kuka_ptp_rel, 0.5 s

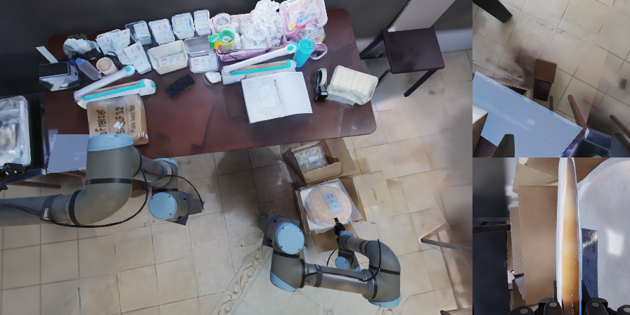R joints -175 -181 -88 -44 154 -46, 141 -699 -385, 87 35 -34, -31 -13 -94, 15. L joints 18 -94 -84 -92 89 238, -29 819 339, 0 -1 -100, -77 64 0, 88. Camera 81 -27 1258, 19 5 -98, 24 -97 0

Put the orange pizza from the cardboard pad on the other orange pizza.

R: PTP_REL {A1 -0.03, A2 -0.78, A3 1.17, A4 -1.44, A5 0.24, A6 -0.67}
R: GRIP(0.2)
L: GRIP(87.6)
